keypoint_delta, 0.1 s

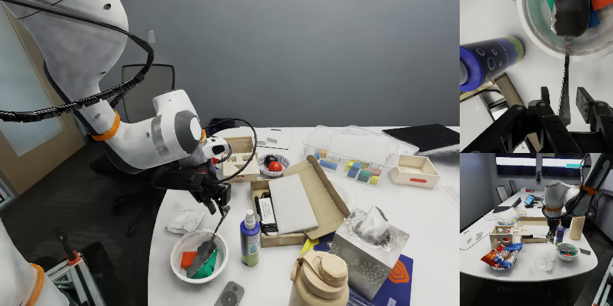R -56 481 454, 26 96 -13, -85 30 44, 35. Camera 602, -2 54 84, 100 5 0

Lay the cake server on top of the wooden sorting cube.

R500507501497501502504498498
